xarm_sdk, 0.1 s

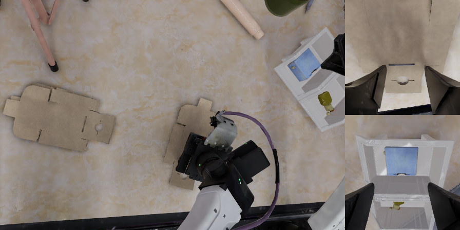R 494 -380 133, 26 25 -93, 65 -76 -2, 83. L 214 -19 24, 24 -6 -97, -33 -94 -2, 61. Camera 302 199 703, 5 -24 -97, -1 -97 24
right.set_servo_cartesian([494.5, -380.0, 132.9, -178.8, -21.2, 40.2])
right.set_gripper_position(780)
left.set_servo_cartesian([214.2, -18.6, 24.4, -178.8, -14.2, -19.7])
left.set_gripper_position(575)

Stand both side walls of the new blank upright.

right.set_servo_cartesian([494.7, -379.9, 131.1, -178.9, -21.3, 40.3])
right.set_gripper_position(782)
left.set_servo_cartesian([213.1, -19.4, 30.3, -179.3, -14.2, -19.6])
left.set_gripper_position(571)
